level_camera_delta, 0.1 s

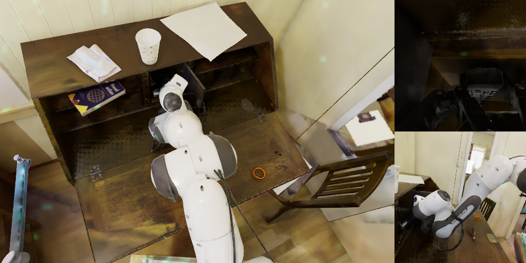R -17 995 758, -7 70 72, -97 12 -22, 44. Camera 1017, 11 88 47, 99 -13 0

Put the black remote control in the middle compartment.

R499500501500500500459
